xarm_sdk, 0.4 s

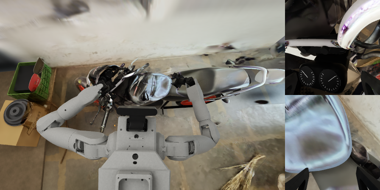R 591 -321 1063, 41 49 -77, 85 -51 13, 66. L 442 253 1183, 28 3 -96, -65 74 -17, 89. Camera -7 -21 2316, 34 -1 -94, 2 -100 1
right.set_servo_cartesian([591.3, -321.4, 1063.5, 170.2, -38.8, 65.5])
right.set_gripper_position(627)
left.set_servo_cartesian([442.5, 253.5, 1183.4, -170.0, 12.8, -136.2])
left.set_gripper_position(842)

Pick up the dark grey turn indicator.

right.set_servo_cartesian([629.1, -348.9, 1067.2, 171.5, -32.6, 74.3])
right.set_gripper_position(640)
left.set_gripper_position(841)
